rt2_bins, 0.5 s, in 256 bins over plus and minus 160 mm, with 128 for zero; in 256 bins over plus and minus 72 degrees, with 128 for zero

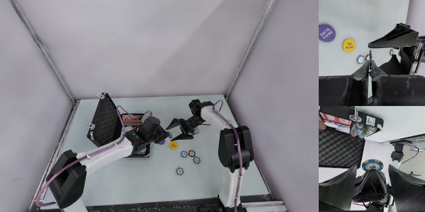R 350 -100 150, -11 70 -71, -94 -31 -16, 61. L 345 -75 161, 64 -49 -59, 12 -70 70, 3. Camera -79 -14 869, 66 -3 -75, -5 -100 0

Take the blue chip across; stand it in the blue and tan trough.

0 125 110 123 115 126 129 70 128 151 127 145 135 121 255
